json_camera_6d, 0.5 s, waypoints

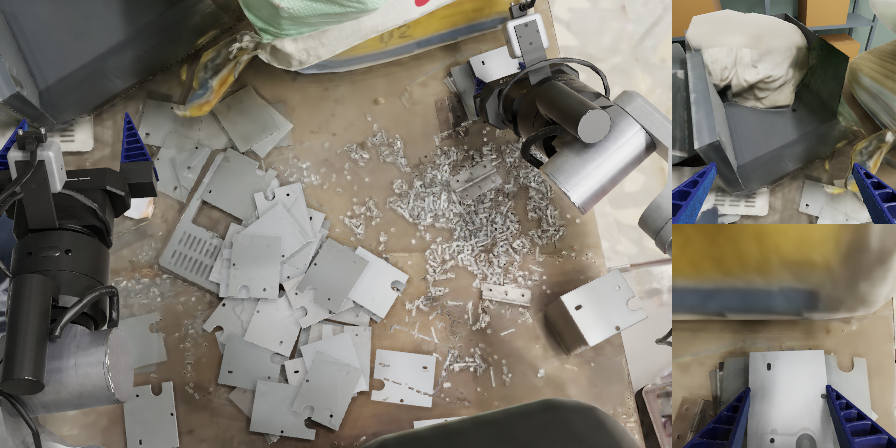R 210 -191 1162, -24 -47 85, 94 -33 9, 58. L -268 -102 940, -8 -86 51, 100 -7 4, 103. Camera 1097, 0 -26 -97
{"right": {"position": [0.210, -0.191, 1.162], "rotation": [-0.242, -0.819, -0.520, 0.939, -0.333, 0.087], "gripper": 0.058}, "left": {"position": [-0.268, -0.102, 0.940], "rotation": [-0.001, -0.507, -0.862, 0.997, -0.069, 0.039], "gripper": 0.103}}

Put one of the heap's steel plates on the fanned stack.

{"right": {"position": [0.209, -0.191, 1.165], "rotation": [-0.243, -0.820, -0.518, 0.939, -0.332, 0.086], "gripper": 0.071}, "left": {"position": [-0.268, -0.102, 0.940], "rotation": [-0.001, -0.507, -0.862, 0.997, -0.069, 0.039], "gripper": 0.103}}
